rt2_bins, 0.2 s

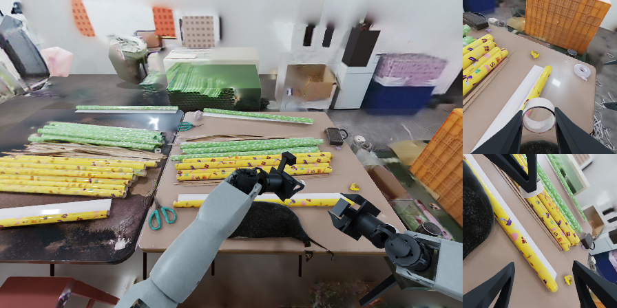R 540 -259 166, 88 25 -40, 46 -56 69, 64. L 623 -156 165, 31 -86 -40, -90 -41 19, 34. Base. Camera 155 61 694, 76 1 -65, 1 -100 -1

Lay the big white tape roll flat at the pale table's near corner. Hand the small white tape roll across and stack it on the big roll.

0 131 142 131 117 114 146 90 128 122 130 127 128 128 173 128 128 128
